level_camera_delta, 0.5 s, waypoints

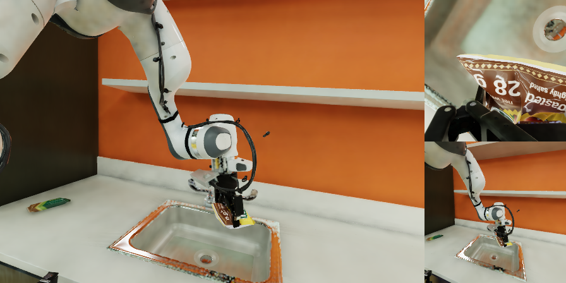R 82 350 631, 15 98 -9, -41 14 90, 82. Camera 521, 1 14 99, 100 -7 0

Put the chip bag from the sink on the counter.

R626488398501513502499
